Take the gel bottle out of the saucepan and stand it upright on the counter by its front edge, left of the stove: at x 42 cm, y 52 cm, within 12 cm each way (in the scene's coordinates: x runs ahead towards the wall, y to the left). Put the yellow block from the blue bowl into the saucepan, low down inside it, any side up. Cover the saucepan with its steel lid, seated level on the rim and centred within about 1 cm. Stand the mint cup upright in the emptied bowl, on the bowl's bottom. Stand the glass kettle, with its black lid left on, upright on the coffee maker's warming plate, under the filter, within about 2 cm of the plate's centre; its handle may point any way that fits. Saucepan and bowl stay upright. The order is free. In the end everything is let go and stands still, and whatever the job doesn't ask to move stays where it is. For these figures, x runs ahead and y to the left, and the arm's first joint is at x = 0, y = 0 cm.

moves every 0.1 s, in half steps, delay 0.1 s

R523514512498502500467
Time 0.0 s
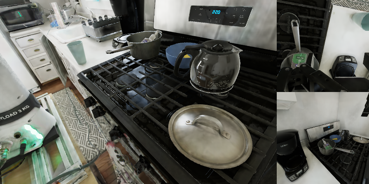C538 R442498412495598518426484565088e373437306

R548528522494506500467
R550528524494506500469
R565536533492508501479
R575536538490508501488
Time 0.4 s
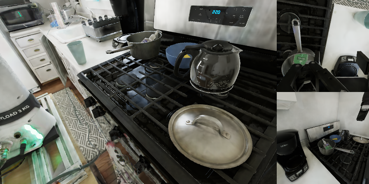C538 R447502414494599516427484567059e376435310

R586536543490508499500
R573526538490508499500
R576528540490508499500
R578530542490510499500
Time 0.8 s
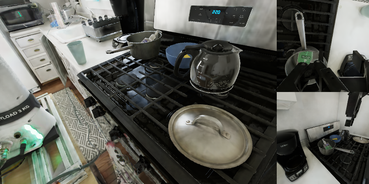C538 R457509419493599512430487570055e385432320

R586534545488510499500
R571528538490508499500
R576530540490508499500
R578532542490510499500
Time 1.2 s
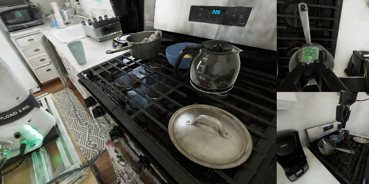C538 R465514423492599508433489573055e392431327

R586536545490512499500
R571528538492510499500
R576532542490508499500
R580534542490508499500
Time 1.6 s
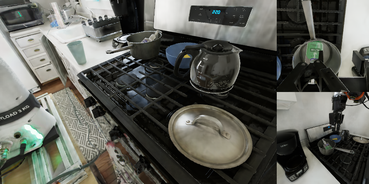C538 R474520427491600504436491576055e401432336

R588538547490510499500
R573530538492508499500
R578532540490508499500
R580534540490508499500
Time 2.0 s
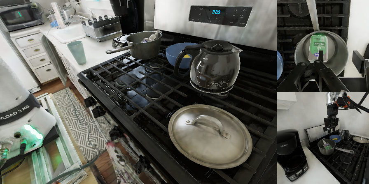C538 R485526432491600501439494579055e412436345

R586536543490508499500
R571528534492508501500
R575532532490508501500
R577534532490508501500
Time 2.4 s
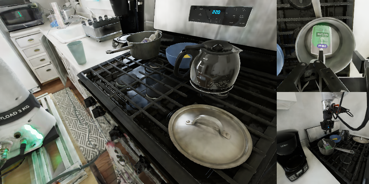C538 R493532437491600500441495581055e420440351

R583536533488508501500
R569528528490506501500
R564530527490504501500
R556528523490504501500
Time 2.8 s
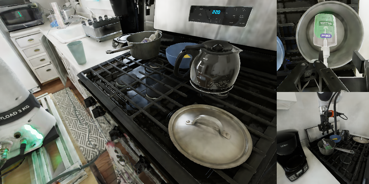C538 R503538442491600497443497582055e428446359

R552524520492504499500
R546522516492504499500
R535512509492504499500
R524512504492504501500
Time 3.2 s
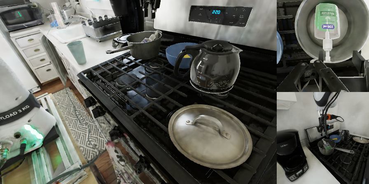C538 R508542445491599496444498583055e432450362

R518512500492502501500
R514512497494502499500
R512514497494502499500
R512514497494502499500
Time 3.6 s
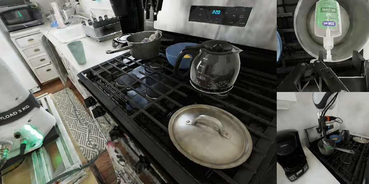C538 R509545445490599495444498583055e434453364

R514514497494502499500
R514512499
R514508499
R514502499
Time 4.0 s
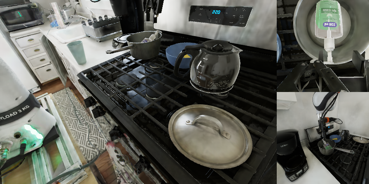C538 R509547445489599495444498583055e435453364

R514498499
R514496499
R512496499
R510498499
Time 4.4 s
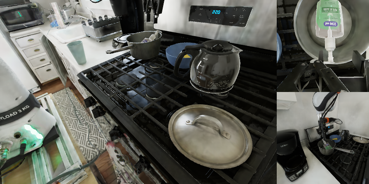C538 R511547445490599494445499583055e435454365

R504498500
hold
hold
R496498498
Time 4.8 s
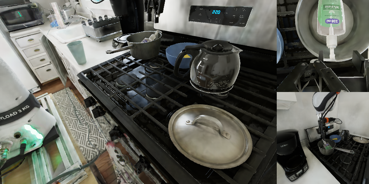C538 R511547445491599493445501584055e436454365

hold
hold
hold
hold
